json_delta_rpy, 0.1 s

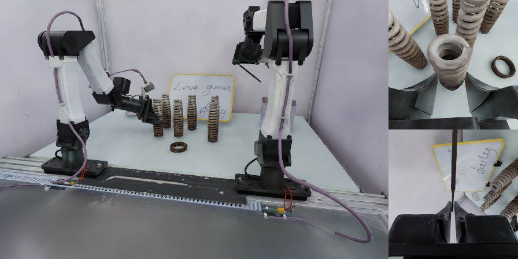R 446 -184 313, 79 12 -60, -61 16 -77, 4. L 333 133 79, 48 -82 -32, -86 -51 3, 48. Camera -598 -197 403, 92 17 -36, 18 -98 0

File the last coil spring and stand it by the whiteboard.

{"right": {"position": {"x": 5.2, "y": -9.3, "z": -1.9}, "rotation": {"roll": 0.4, "pitch": 1.4, "yaw": -0.5}, "grip": 0.00}, "left": {"position": {"x": 0.3, "y": -0.4, "z": -0.3}, "grip": 0.04}}
